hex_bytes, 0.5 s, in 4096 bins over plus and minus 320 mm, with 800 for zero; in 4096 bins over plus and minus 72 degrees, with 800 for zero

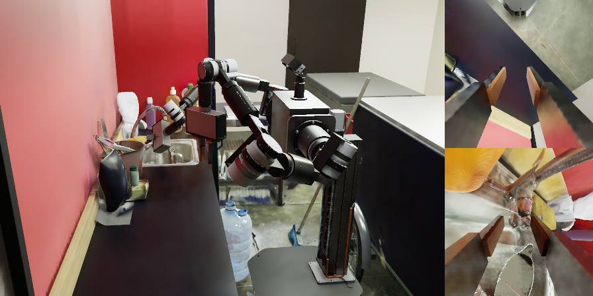R -374 729 2024, -66 58 48, -11 -70 70, 35. L -53 523 1332, 1 100 0, 74 -1 -67, 28. Camera 774, 0 34 94, 100 0 0

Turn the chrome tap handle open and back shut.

7FE89C80180080080088F8008008008008008009ED
